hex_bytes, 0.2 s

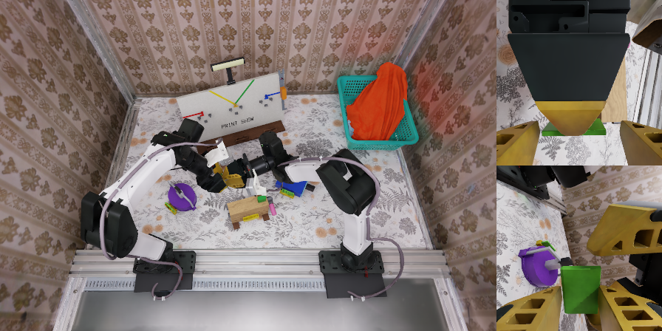R -90 794 399, -93 14 -35, -22 -95 21, 27. L -104 779 394, 60 80 -5, 30 -28 -91, 61. Camera 949, -2 87 49, 100 3 0

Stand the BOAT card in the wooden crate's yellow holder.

800800800800800800D2A800800800800800800565
